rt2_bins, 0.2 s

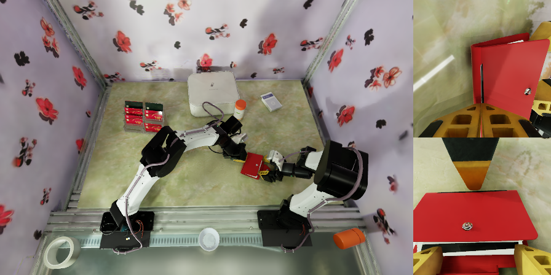R 220 -254 18, 34 78 -52, 92 -40 -1, 59. L 251 -172 20, -29 -64 -71, -28 -65 71, 0. Camera -113 -2 851, 50 -1 -86, -1 -100 0

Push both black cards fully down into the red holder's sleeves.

0 127 127 131 128 128 126 89 131 132 134 128 128 128 255
